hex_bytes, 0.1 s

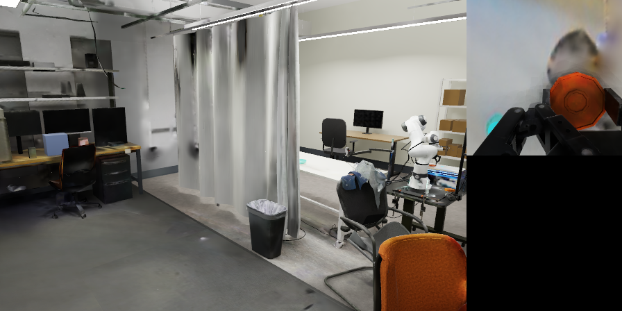R 2070 813 3240, -7 97 -22, -88 4 48, 60. Camera 967, 0 22 98, 100 0 0

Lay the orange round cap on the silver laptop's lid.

8008008007FB7F77FC8BB
